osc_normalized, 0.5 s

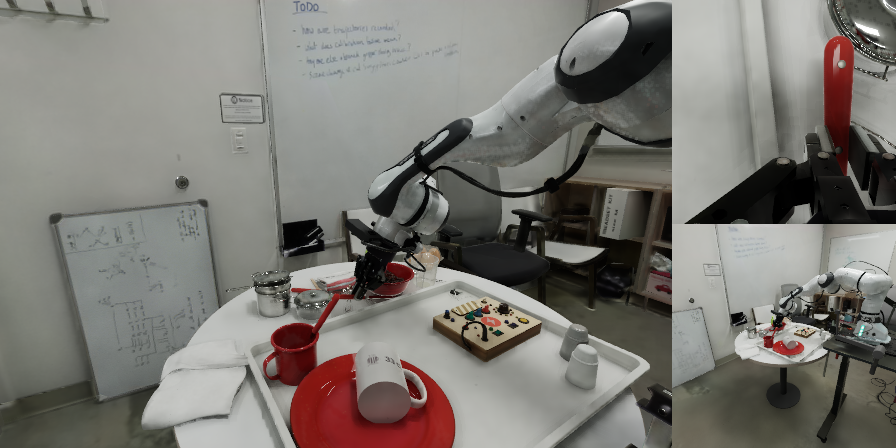R 777 74 53, 16 46 -87, 98 -14 11, 13. Camera 127 485 445, 85 -46 -26, -48 -87 -3

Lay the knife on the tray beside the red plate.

[-0.033, 0.160, 0.294, -0.015, 0.008, -0.010, 1.00]
